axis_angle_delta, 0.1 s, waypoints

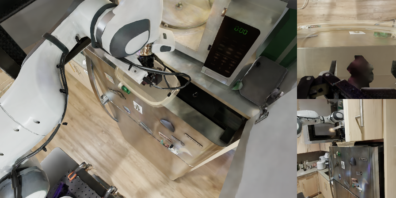R 600 -51 -39, -5 1 -100, 13 99 0, 88. Camera 297 -289 547, 37 26 -89, 58 -82 0

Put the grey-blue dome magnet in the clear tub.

position: -1.6 0.2 4.1; rotation: -0.13 -0.97 0.19 6.2; gripper: 8.8
